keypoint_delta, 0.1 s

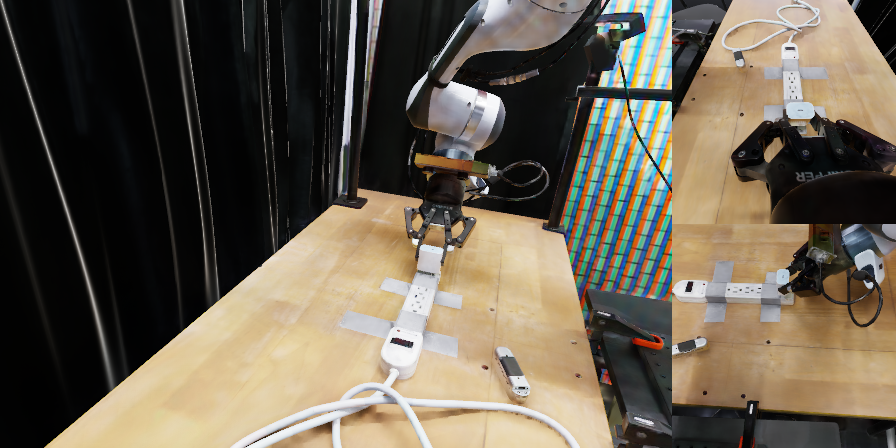R 193 363 701, -26 66 -70, -94 1 35, 43. Camera 426, 2 40 92, 100 -4 0

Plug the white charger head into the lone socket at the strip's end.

R503527499468506520543506491
